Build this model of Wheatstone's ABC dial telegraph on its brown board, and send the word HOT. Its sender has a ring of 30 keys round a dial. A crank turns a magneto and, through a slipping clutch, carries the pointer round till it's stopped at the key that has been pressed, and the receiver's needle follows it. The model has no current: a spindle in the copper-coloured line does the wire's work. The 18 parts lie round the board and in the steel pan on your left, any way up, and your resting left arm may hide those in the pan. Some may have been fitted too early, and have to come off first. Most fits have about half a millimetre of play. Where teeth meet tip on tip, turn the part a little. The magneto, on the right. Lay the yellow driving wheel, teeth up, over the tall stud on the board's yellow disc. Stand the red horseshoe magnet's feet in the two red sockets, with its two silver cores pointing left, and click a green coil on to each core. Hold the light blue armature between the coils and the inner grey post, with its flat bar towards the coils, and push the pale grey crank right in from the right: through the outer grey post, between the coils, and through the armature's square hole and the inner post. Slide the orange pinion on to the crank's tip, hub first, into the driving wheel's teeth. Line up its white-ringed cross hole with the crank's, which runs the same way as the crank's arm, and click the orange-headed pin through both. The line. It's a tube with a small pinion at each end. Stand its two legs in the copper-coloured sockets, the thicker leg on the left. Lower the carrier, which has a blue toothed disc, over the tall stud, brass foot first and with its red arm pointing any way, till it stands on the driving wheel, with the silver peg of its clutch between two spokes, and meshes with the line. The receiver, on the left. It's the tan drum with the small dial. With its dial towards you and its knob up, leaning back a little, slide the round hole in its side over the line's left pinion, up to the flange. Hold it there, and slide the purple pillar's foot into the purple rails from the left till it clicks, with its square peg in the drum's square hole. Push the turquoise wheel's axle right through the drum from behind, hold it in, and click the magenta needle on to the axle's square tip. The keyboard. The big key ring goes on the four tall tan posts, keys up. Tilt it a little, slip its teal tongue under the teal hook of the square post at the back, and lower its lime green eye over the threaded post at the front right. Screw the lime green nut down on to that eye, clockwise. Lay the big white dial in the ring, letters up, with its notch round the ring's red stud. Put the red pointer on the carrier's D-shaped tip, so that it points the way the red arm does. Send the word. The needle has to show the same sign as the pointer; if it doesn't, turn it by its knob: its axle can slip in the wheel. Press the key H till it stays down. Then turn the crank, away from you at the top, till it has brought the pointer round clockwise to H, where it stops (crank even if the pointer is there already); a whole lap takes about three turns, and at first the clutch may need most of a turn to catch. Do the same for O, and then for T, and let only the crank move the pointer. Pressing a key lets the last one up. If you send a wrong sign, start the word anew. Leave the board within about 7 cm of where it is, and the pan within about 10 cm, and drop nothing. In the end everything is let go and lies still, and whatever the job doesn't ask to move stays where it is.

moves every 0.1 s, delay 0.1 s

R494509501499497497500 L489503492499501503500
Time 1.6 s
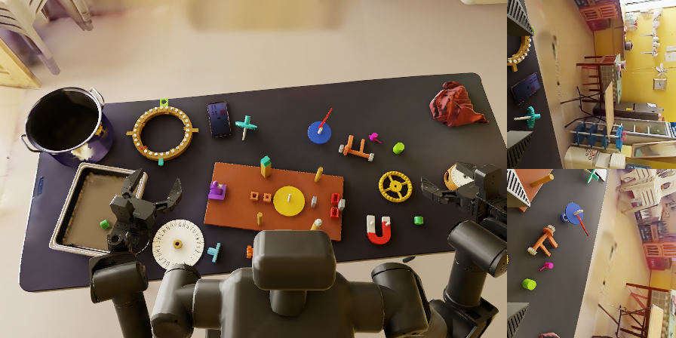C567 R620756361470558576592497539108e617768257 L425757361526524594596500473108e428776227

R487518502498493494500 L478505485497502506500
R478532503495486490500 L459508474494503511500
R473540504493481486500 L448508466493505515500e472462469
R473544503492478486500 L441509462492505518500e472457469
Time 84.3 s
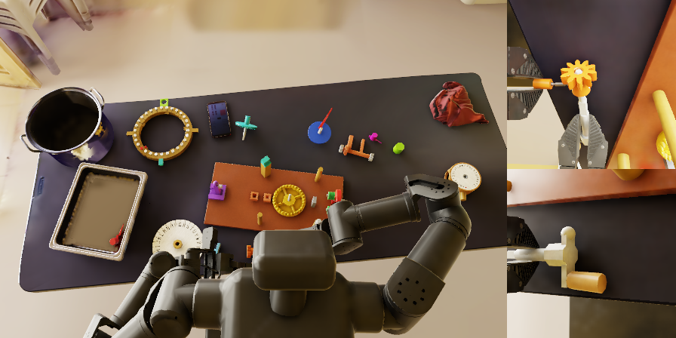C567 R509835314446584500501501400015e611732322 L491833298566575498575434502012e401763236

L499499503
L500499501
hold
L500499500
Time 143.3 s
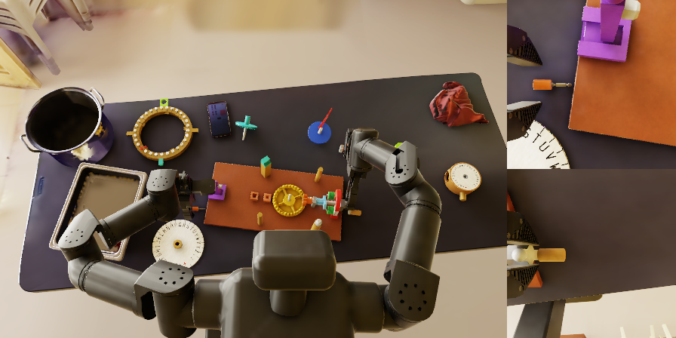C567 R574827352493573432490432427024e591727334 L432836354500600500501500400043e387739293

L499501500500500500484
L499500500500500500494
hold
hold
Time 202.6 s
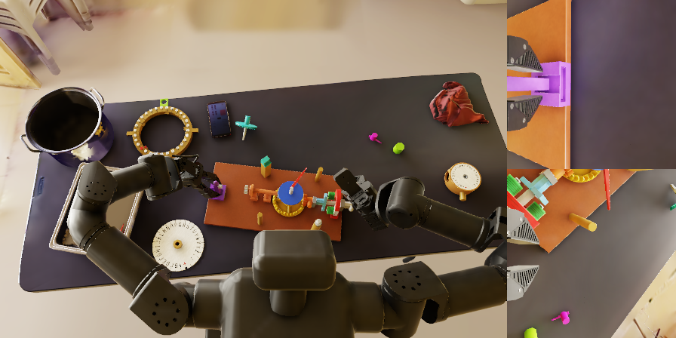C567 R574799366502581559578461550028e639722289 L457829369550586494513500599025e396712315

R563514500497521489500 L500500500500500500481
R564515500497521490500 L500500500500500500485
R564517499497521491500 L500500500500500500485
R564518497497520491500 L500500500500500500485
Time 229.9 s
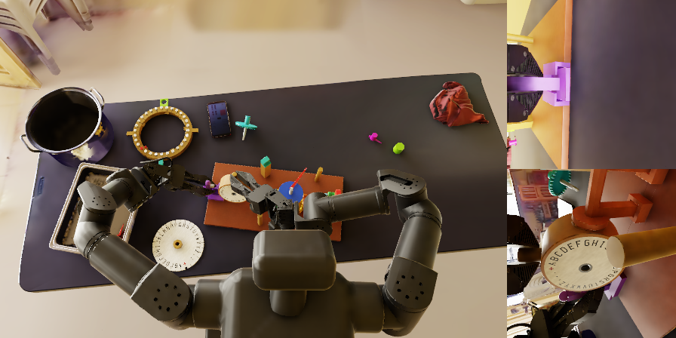C567 R473799372440543567421482441018e595740328 L453826369581558494508500600016e393729310

L505497500
L508495499501501498490
L510494499501502497490
L510494499501502498490
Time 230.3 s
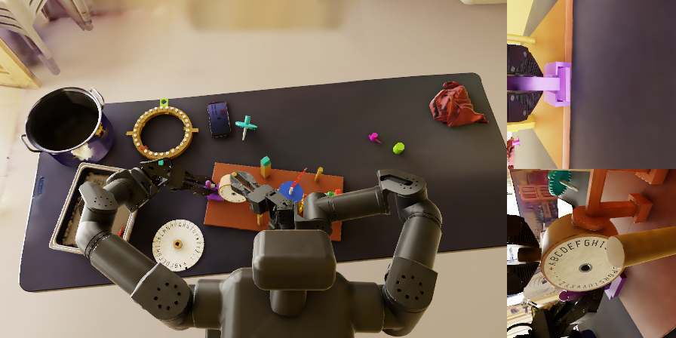C567 R473799372440543567421482441018e595740328 L454826369582556494508500600016e394730310

L511494499
L511496499
L511497499500500499490
L514496498
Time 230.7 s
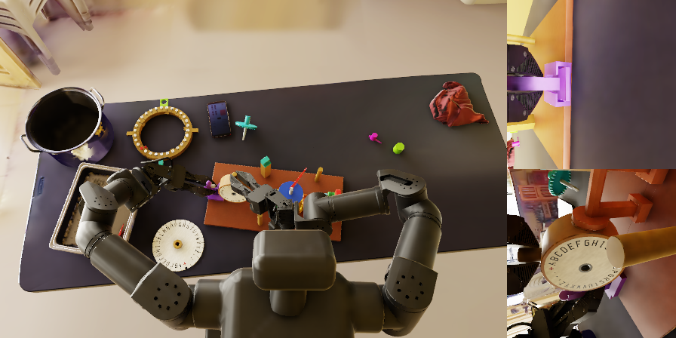C567 R473799372440543567421482441018e595740328 L454826369582557493508500600016e394730310

L517496497
L520495497501502497490
L500500500500500500490
hold
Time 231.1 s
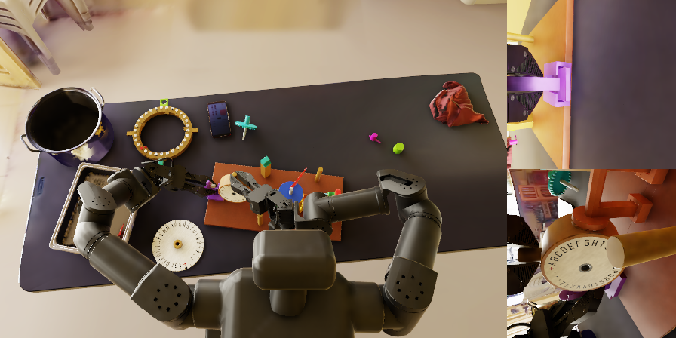C567 R473799372440543567421482441018e595740328 L454826369581558494507500600016e394729310

L502500500
L502499500
L500499500500502498490
L498499500499504496490
L501498499500504497490
L504497499
L507496499500501498490
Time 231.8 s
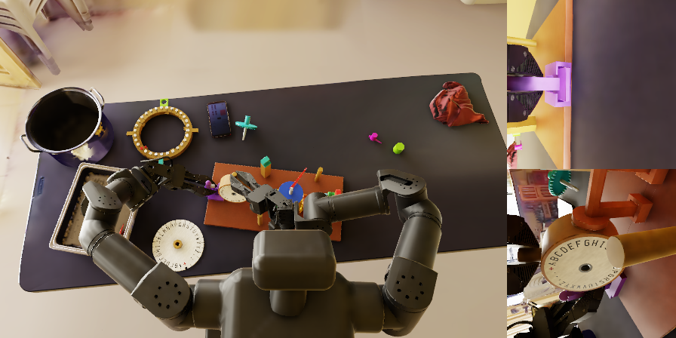C567 R473799372440543567421482441018e595740328 L454826369583555491511500599016e395732311

L509494498500502497490
L510495498
L509495498
L508496499501501499490
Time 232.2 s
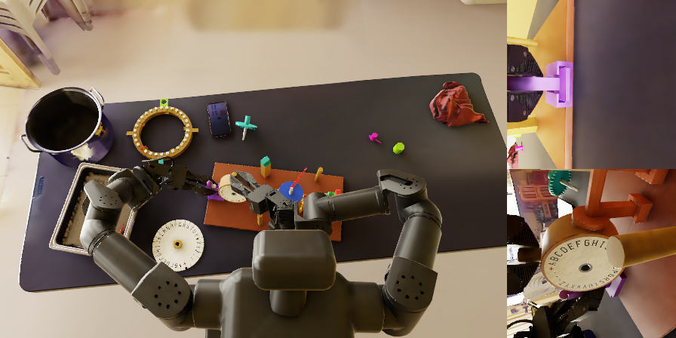C567 R473799372440543567421482441018e595740328 L456826368583554490511500599016e396732311

L508498499500500500490
L509497499
L510496498
L511496498501501499490
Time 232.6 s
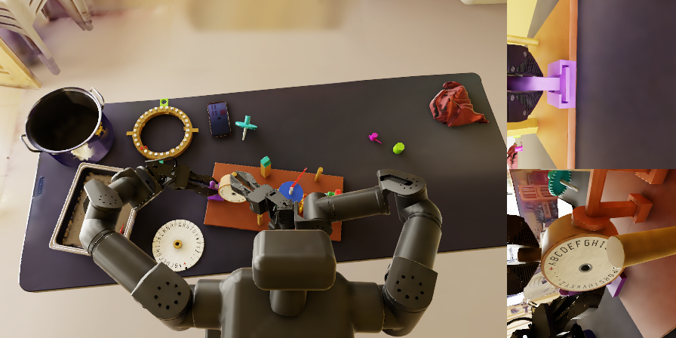C567 R473799372440543567421482441018e595740328 L458826368583555490511501599016e396731312

L513495498
L516495497
L518494497500502497490
L518494497500502496490
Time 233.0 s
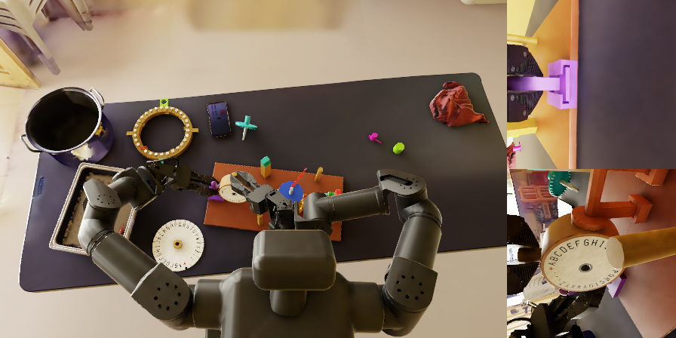C567 R473799372440543568421482442018e595740328 L459826368582556491510500599016e395730311

L517494497500502497490
L516494497501502497490
L516494497501502497490
L516494497500502497490
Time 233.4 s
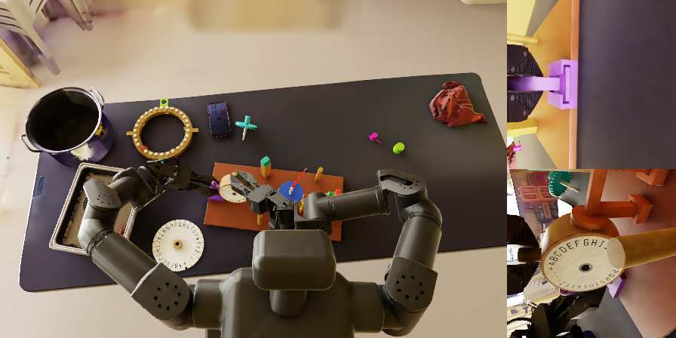C567 R473799372440543568421482442018e595740328 L459826368582556491510500599016e395730311

L516494497500502497490
L516494497500502497490
L516494497500502497490
L513495497500502497490
L510496498500502497490
L508496498500502498490
L505497499
L502498499
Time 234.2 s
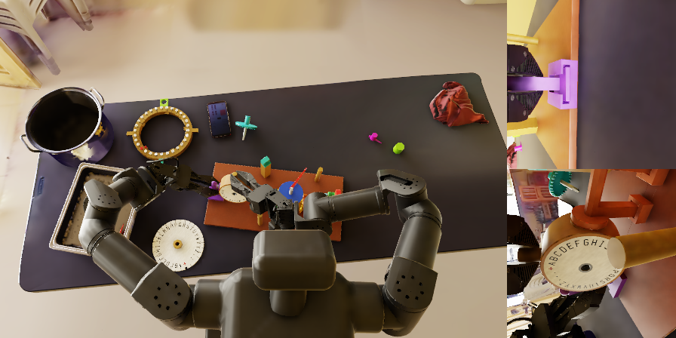C567 R473799372440543568421482442018e595740328 L459826368583555491511501599016e396731312

L499498499
L503497499
L506496499500501498490
L509494498
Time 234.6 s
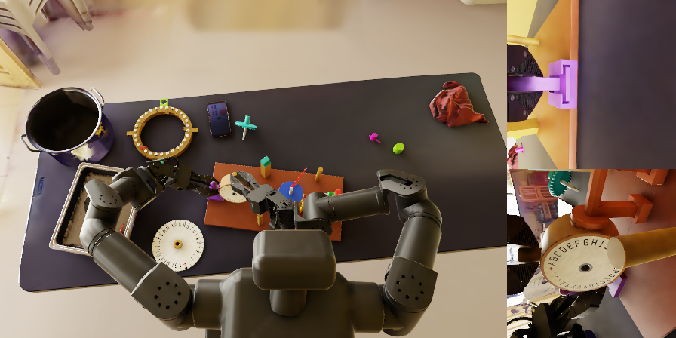C567 R473799372440543568421482442018e595740328 L459826368583555490512501599016e396731312

L512493498501502497490
L513493497501502497490
L514493497501502497490
L516493497501502497490
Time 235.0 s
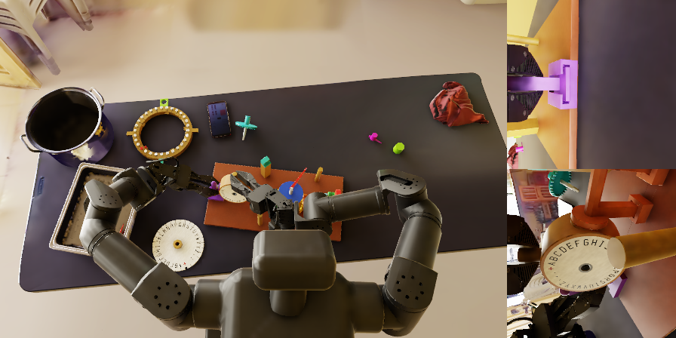C567 R473799372440543568421482442018e595740328 L459826368583555491511500599016e396731312

L518493496500502497490
L518493496500502497490
L518493496501503497490
L518493496501503497490
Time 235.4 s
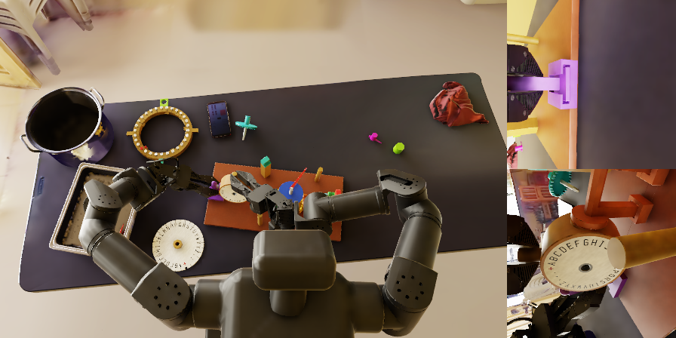C567 R473799372440543568421482442018e595740328 L459826368583555491511500599016e396731312

L517493496500503497490
L517493496500503497490
L517493496500503497490
L517493496500503496490
L518493496501503496490
L517493496501503497490
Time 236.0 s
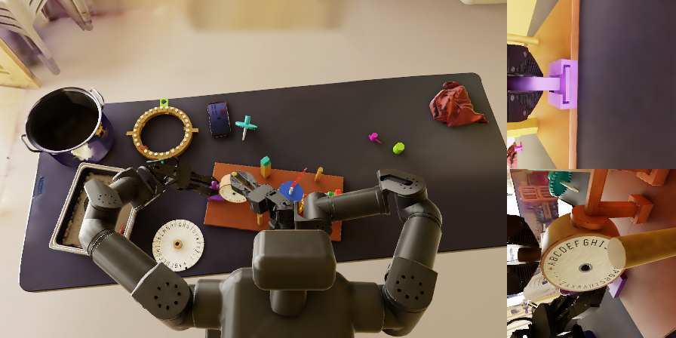C567 R473799372440543568421482442018e595740328 L459826368583555491511501599016e396731312

L517493496501502497490
L517493496500502497490
L517493496500503496490
L517493496500503496490
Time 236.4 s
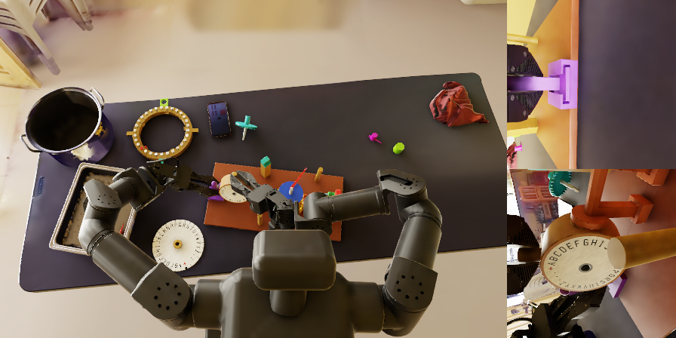C567 R473799372440543568421482442018e595740328 L459826368583555491510500599016e395730311

L517493496501503497490
L517493496501503497490
L517493496500503497490
L517493496500502496490
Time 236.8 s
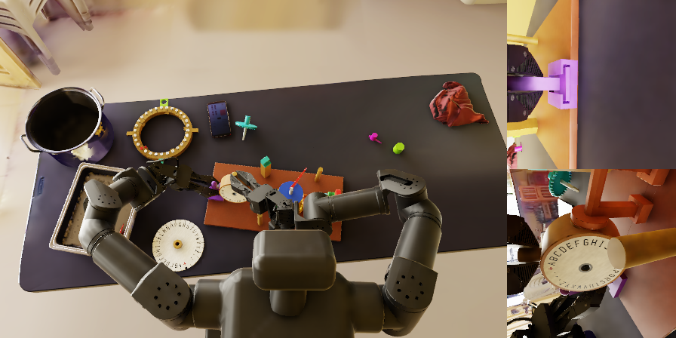C567 R473799372440543568421482442018e595740328 L459826368583555491511500599016e395731312

L517493496500502496490
L514494497500502497490
L511496497500502498490
L508497498
L505498498500502499490
L503499499
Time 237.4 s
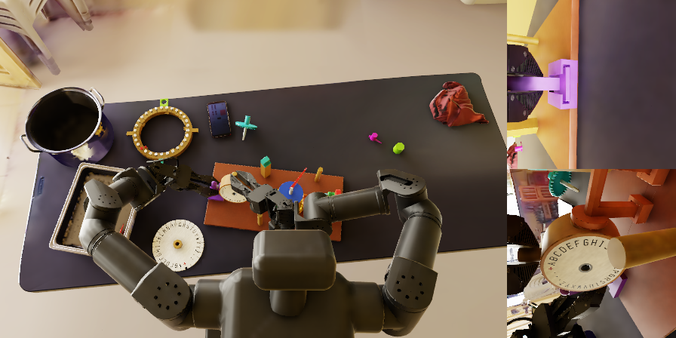C567 R473799372440543568421482442018e595740328 L459826368583555491511500599016e396731312

L500500499500501500490
L503499499
L507497498500501499490
L509496498500502498490
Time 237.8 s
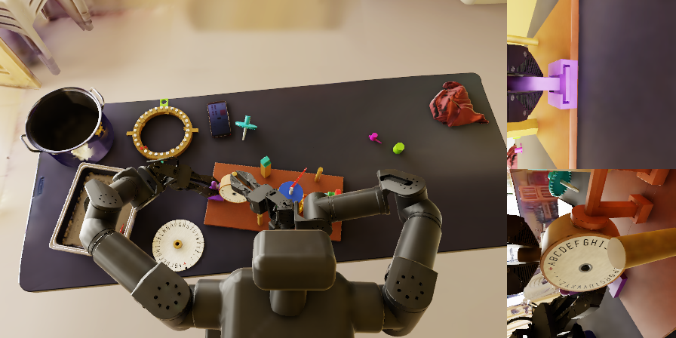C567 R473799372440543568421482442018e595740328 L459826368583555490512501599016e396731312

L512495497500502497490
L513495497501502497490
L514495497501502498490
L516495497
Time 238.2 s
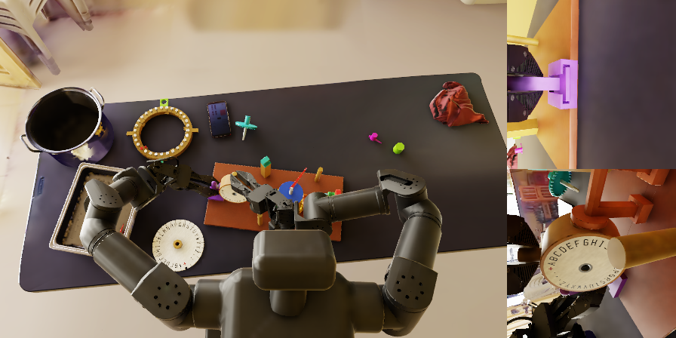C567 R473799372440543568421482442018e595740328 L459826368583555490512500599016e396731312

L518495497500502497490
L518495496500502497490
L517495496500502497490
L517495496500502497490
L517495496500502497490
L517495496500502497490
L517495496500502497490
L517495496500502497490
L517495496500502497490
L514495497500502497490
L511496498
L508497498500501498490
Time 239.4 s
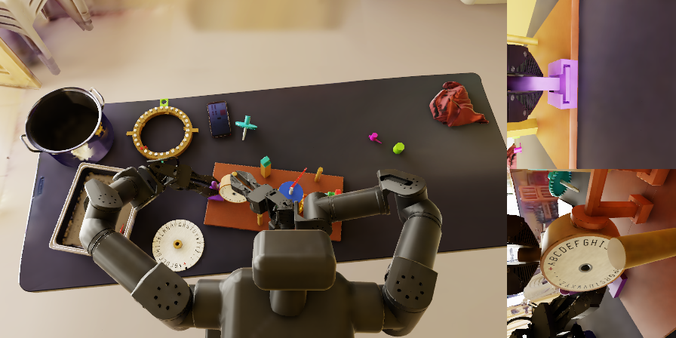C567 R473799372440543568421482442018e595740328 L459826368583555490511501599016e396731312

L505497498
L503498499
L500498499501500499490
L503497499
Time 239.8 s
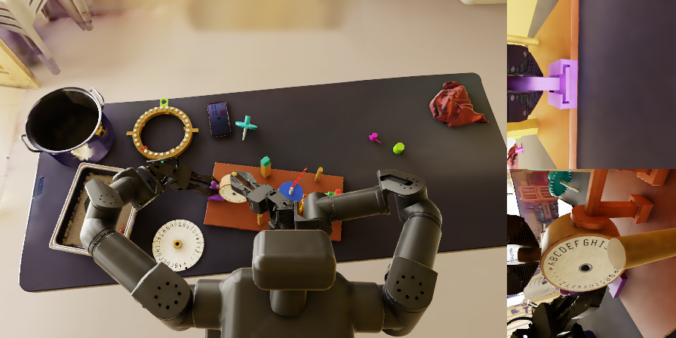C567 R473799372440543568421482442018e595740328 L459826368583555490512500599016e396731312

L506496499500501498490
L509494498500502497490
L512493498501502497490
L513493497501502498490
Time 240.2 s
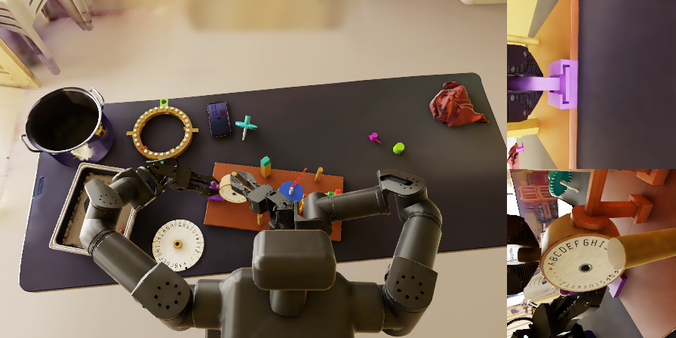C567 R473799372440543568421482442018e595740328 L459826368583554490511500599016e396731312

L514493497501502498490
L516493497500502497490
L518493497500502497490
L518493497500502497490
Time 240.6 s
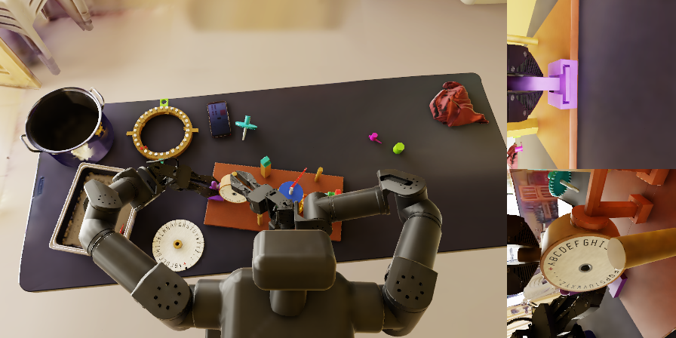C567 R473799372440543568421482442018e595740328 L459826368583555491511500599016e396731311

L518493496501503497490
L518493496501503496490
L518493497500502496490
L518493497500502496490
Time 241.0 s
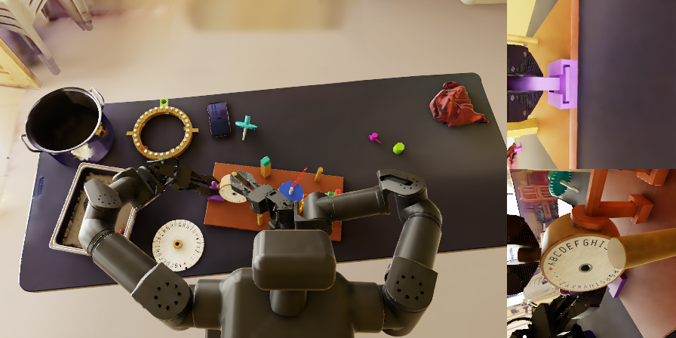C567 R473799372440543568421482442018e595740328 L459826368583555491511500599016e395731312

L518493496501503497490
L517493496501503497490
L517493497500503496490
L518493497500502496490
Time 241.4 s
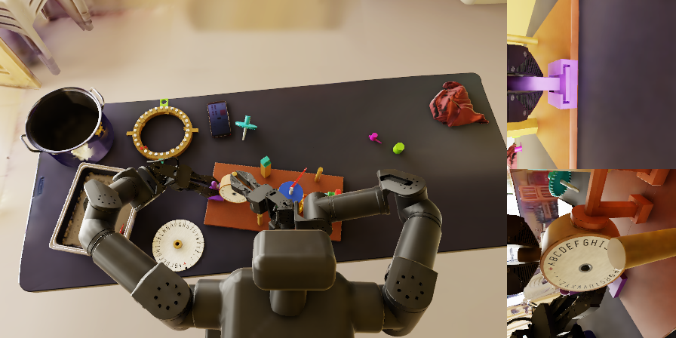C567 R473799372440543568421482442018e595740328 L459826368583555491511500599016e395731312

L518493496501503497490
L517493496501503497490
L517493497500502496490
L518493497500502496490
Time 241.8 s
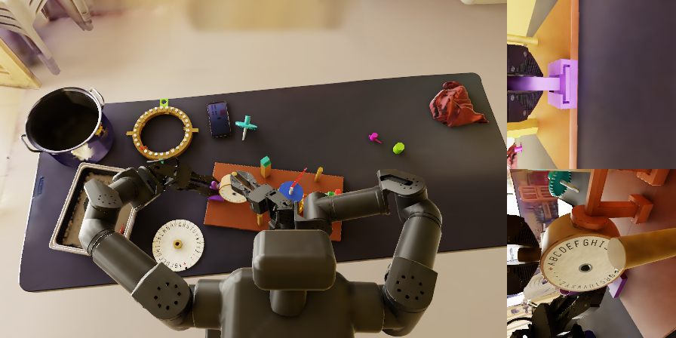C567 R473799372440543568421482442018e595740328 L459826368583555491511500599016e396731312

L517493496501503497490
L517493496501503497490
L518493497501502497490
L517493497500502496490
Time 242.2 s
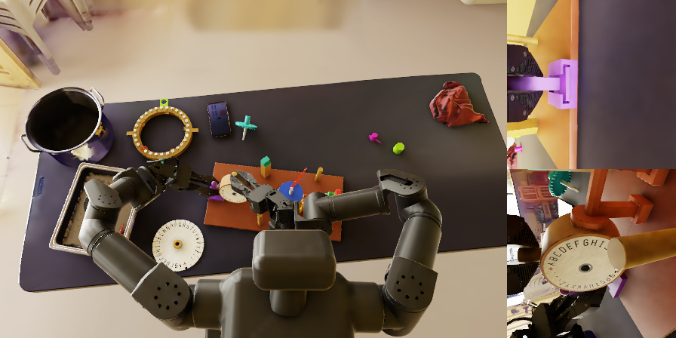C567 R473799372440543568421482442018e595740328 L459826368583555491511500599016e396731312

L517493496500503496490
L517493496501503497490
L517493497501503497490
L518493497500503496490
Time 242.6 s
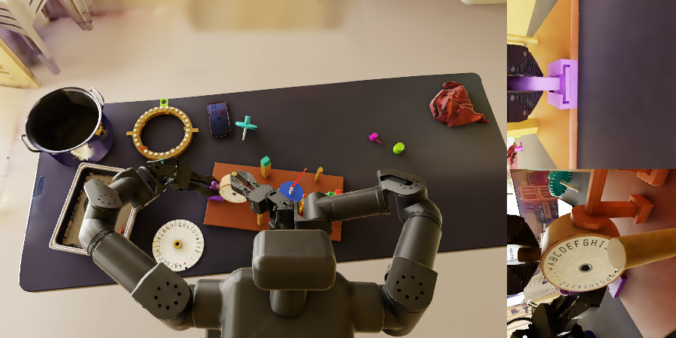C567 R473799372440543568421482442018e595740328 L459826368583555491511500599016e395731311

L517493496500502496490
L517493496501502497490
L518493497501503497490
L517493497500503497490
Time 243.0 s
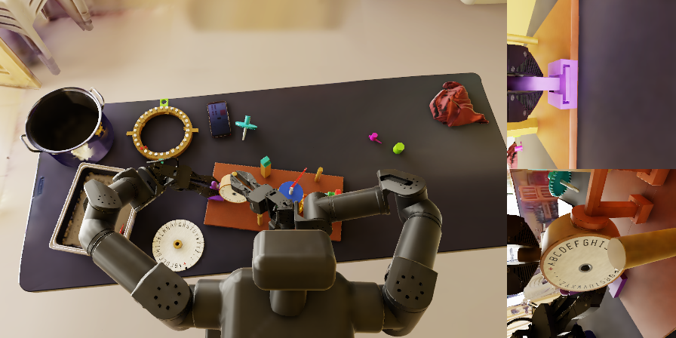C567 R473799372440543568421482442018e595740328 L459826368583555491511500599016e395731311

L517493497500503496490
L517493496500503496490
L517493496501503497490
L517493497501502497490
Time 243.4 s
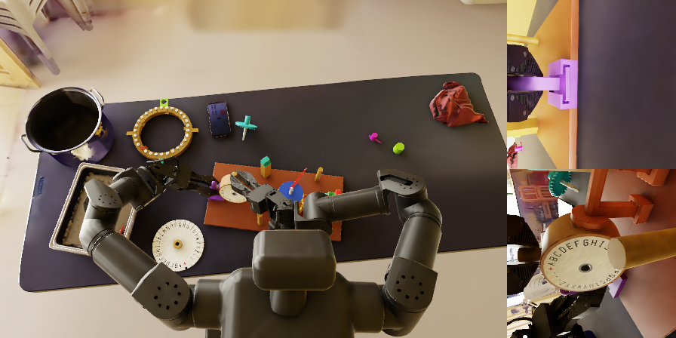C567 R473799372440543568421482442018e595740328 L459826368583555491511500599016e396731312

L517493497500502497490
L517493496500503496490
L517493496501503496490
L517493497501503497490
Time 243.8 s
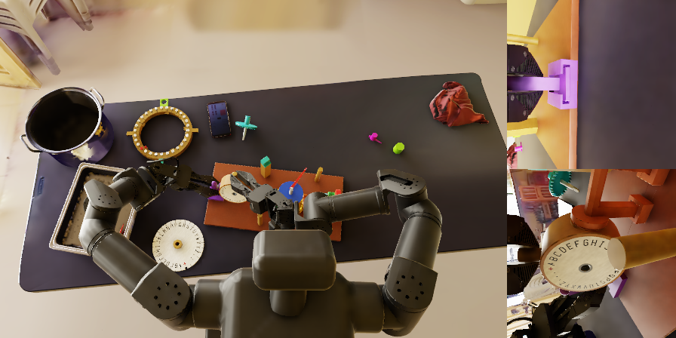C567 R473799372440543568421482442018e595740328 L459826368583555491511500599016e396731312

L517493497501502497490
L517493497500502497490
L517493496500503496490
L517493496500503496490
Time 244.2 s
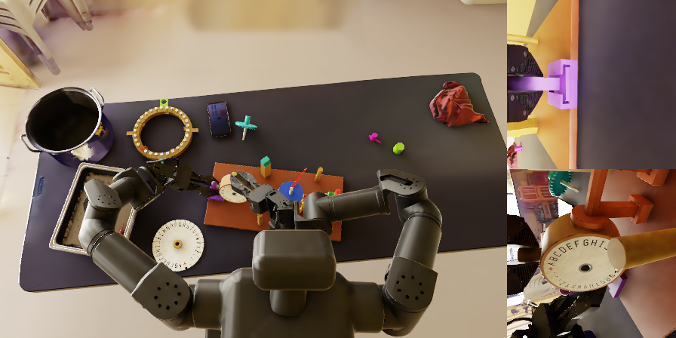C567 R473799372440543568421482442018e595740328 L459826368583555491511500599016e395731311

L517493497501503497490
L517493497501503497490
L517493496500502497490
L508497498500501499490
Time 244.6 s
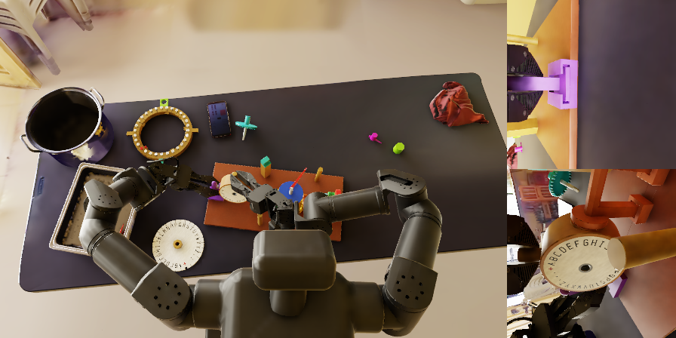C567 R473799372440543568421482442018e595740328 L459826368583555491511500599016e396731312

L498501500500500501490
L499500500500500500514
L500500499500500500507
L500500500500500500505
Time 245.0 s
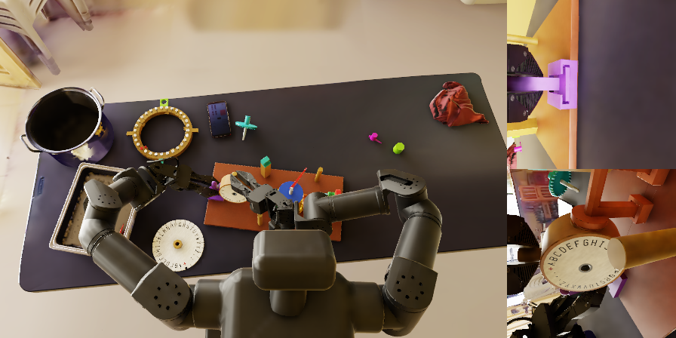C567 R473799372440543568421482442018e595740328 L459826368583555491511501599019e396731312

hold
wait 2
L498501501
L495502501
L494505501
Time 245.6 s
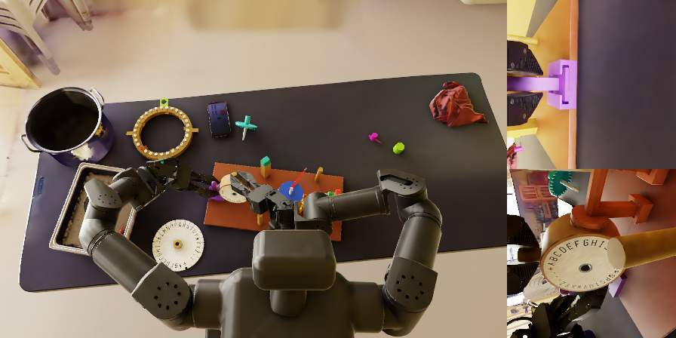C567 R473799372440543568421482442018e595740328 L459826368583555491511500599022e396731312

L494509500
L495508499
L496504499
L497502499
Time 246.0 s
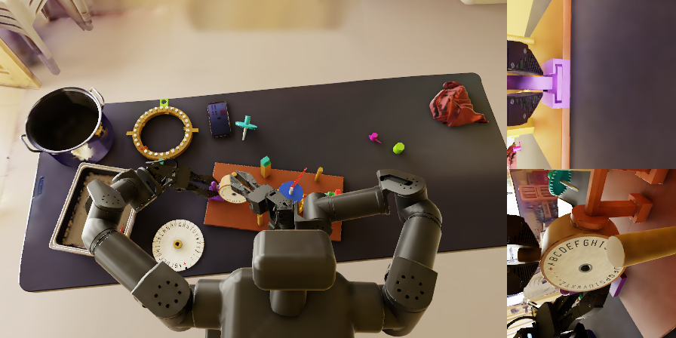C567 R473799372440543567421482441018e595740328 L458828368583555491511500599022e397733312

L498502499
L498502499
L497502499500500501478
L498502499500500501478
L498501500500500500485
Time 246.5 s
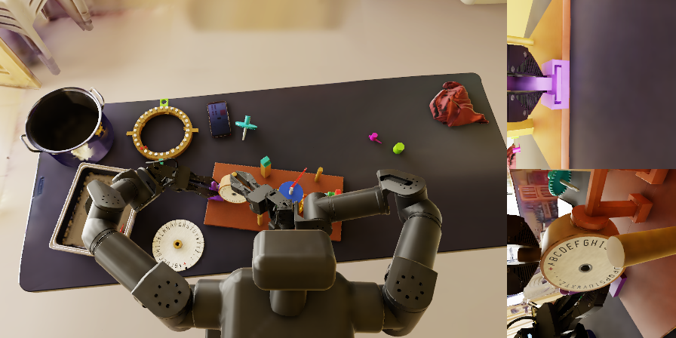C567 R473799372440543567421482441018e595740328 L458828368583555490511500599016e397733312

L498501500500500500485
L498501500500500501485
hold
hold
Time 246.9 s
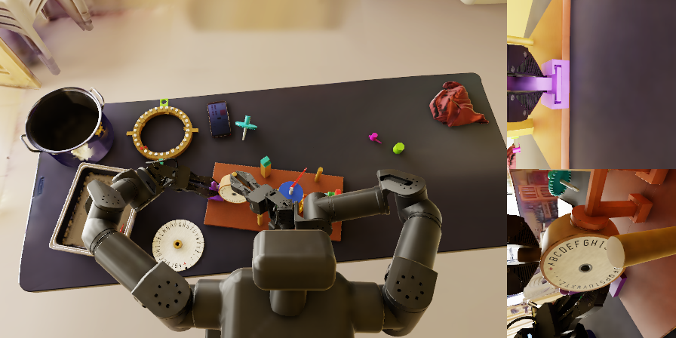C567 R473799372440543567421482442018e595740328 L458828368583555490512500599016e397733312

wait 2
L499501500500500501490
R499499500 L500501500500500503490
L503500500
L505499499500500500490
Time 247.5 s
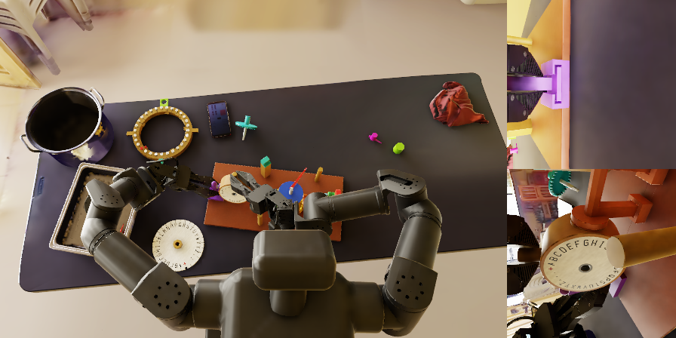C567 R473799372440543568421482442018e595740328 L458828368582557490512500599016e396732312

L507498499
L508498499500501498490
L510498498
L511498498
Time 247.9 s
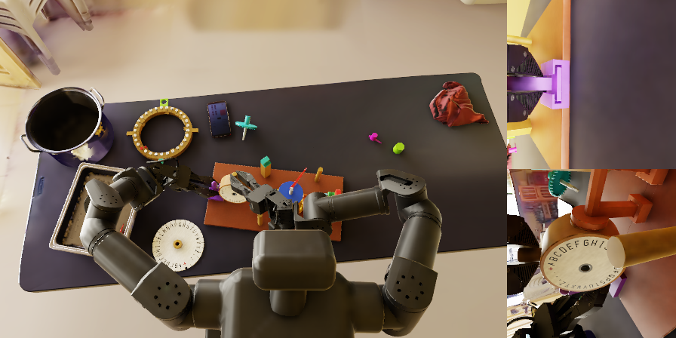C567 R473799372440543568421482442018e595740328 L458828368581557491511500599016e396731312

L510498498
L510498498
L509498498
L509498498
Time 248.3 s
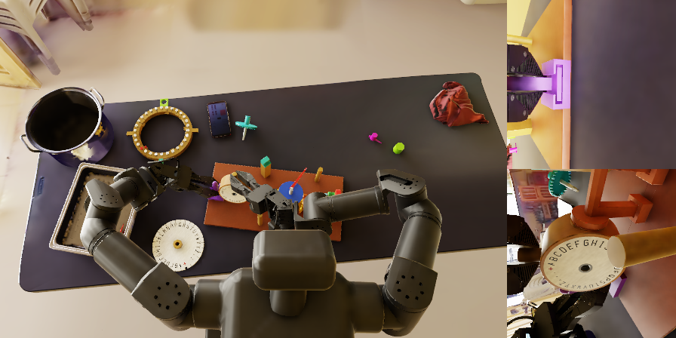C567 R473799372440543568421482442018e595740328 L459828368582557491511500599016e396731312

L508498499
L507498499
L506498499
L506498499
